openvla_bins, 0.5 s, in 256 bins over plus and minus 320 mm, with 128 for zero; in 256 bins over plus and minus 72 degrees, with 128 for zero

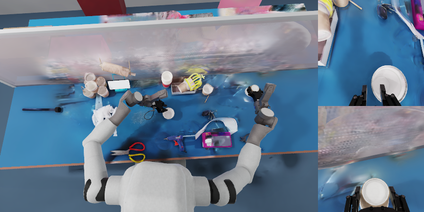R 631 -112 1065, 20 -67 71, 98 20 -8, 56. L 44 13 1079, 72 23 66, 13 88 -45, 25. Camera 1119, -2 -28 -96

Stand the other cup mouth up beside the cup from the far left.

128 128 128 128 128 128 56 121 126 122 128 129 128 238
